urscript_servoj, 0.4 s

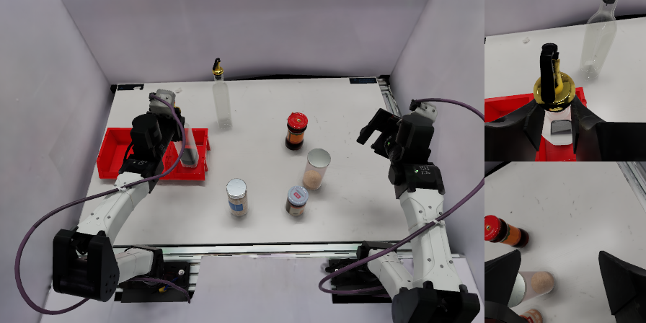R joints -7 50 52 -28 3 22, 300 -335 255, 88 -16 -45, -32 -90 -29, 86. L joints -11 67 45 12 0 0, 394 230 245, 96 -18 -19, -19 -98 0, 29. Camera -199 17 952, 53 3 -85, -1 -100 -4
servoj([-0.1251, 0.8807, 0.9163, -0.4946, 0.0500, 0.3791]) # right
rq_move(0) # right
servoj([-0.1903, 1.1740, 0.7808, 0.2037, -0.0055, 0.0059]) # left
rq_move(170) # left

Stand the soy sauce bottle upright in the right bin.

servoj([-0.0503, 0.9225, 0.9192, -0.4660, 0.0506, 0.3267]) # right
servoj([-0.1934, 1.1780, 0.7767, 0.2069, -0.0134, 0.0012]) # left
rq_move(53) # left
